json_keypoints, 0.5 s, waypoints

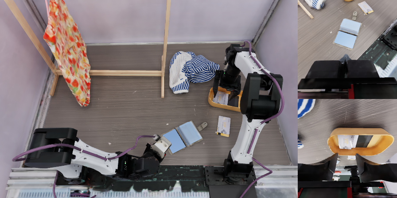R 352 -321 65, -1 1 -100, -25 -97 -1, 64. L 89 -30 58, 63 -61 -48, -70 -72 0, 0. Camera -172 0 960, 50 2 -87, 0 -100 -3
{"right": {"points": [352.7, -321.8, 185.1, 362.1, -280.0, 65.4, 341.4, -361.0, 64.7]}, "left": {"points": [13.0, 43.8, 114.6, 81.8, -37.0, 57.6, 95.7, -22.6, 57.6]}}

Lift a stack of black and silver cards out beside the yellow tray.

{"right": {"points": [360.6, -321.7, 183.4, 371.8, -280.5, 63.8, 350.6, -360.8, 63.0]}, "left": {"points": [13.7, 44.9, 114.6, 82.0, -36.3, 57.6, 96.0, -22.0, 57.6]}}
